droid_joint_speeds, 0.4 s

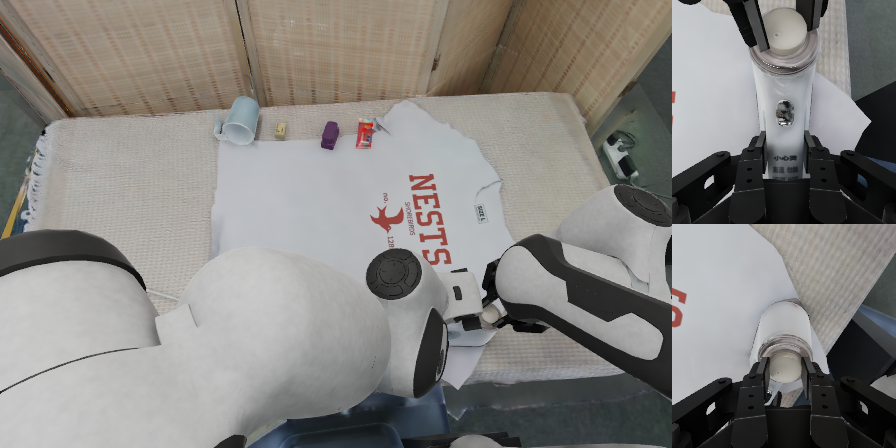R joints 1 -28 -25 -172 -3 137 4, 261 -309 122, -9 21 -97, -92 -40 0, 28. L joints -37 18 -27 -141 -43 176 28, 261 -222 69, 0 -38 -92, -100 2 0, 28. Camera 94 -10 844, 45 -5 -89, -10 -99 0

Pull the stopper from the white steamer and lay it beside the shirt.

[-0.04, -0.13, 0.04, 0.03, -0.02, -0.16, 0.04, 1.00, 0.00, 0.00, 0.00, 0.00, 0.00, 0.00, 0.00, 0.99]
